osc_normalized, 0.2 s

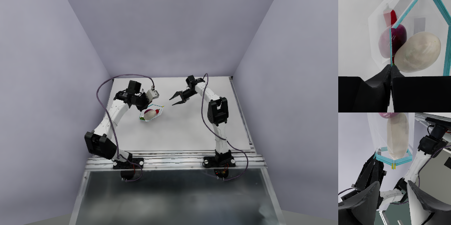R 374 -1 189, -24 86 -45, -78 -45 -44, 39. L 322 175 208, 37 -42 -83, -86 -50 -13, 1. Camera -152 13 951, 50 1 -87, -1 -100 -2

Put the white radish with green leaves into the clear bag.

[-0.086, 0.077, 0.102, -0.127, -0.154, -0.056, 0.02, 0.000, 0.000, 0.000, 0.000, 0.000, 0.000, 1.00]
